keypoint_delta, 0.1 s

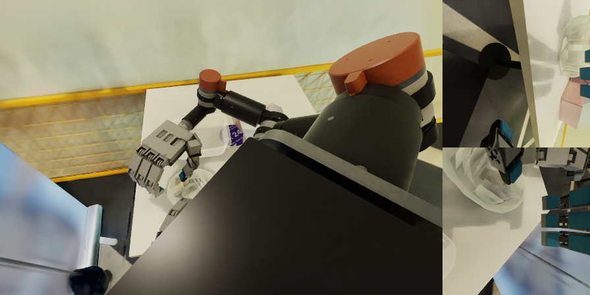R -165 593 316, -14 98 -15, 88 19 44, 50, tips -99 -59 140, -109 -125 141, -80 -139 137, -54 -155 134. L -66 682 130, 34 88 34, -26 -25 93, 145, tips -106 36 147, -156 202 129, -126 220 128, -100 244 121. Base. Head -52 53. Camera 690, -1 80 60, 100 1 0

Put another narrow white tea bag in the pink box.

R500500500497499498504501502t500500500i500501500m500501500r500501500 L500504497502500496499498505t499500500i500500500m500500500r499502499 B500500500 E500500
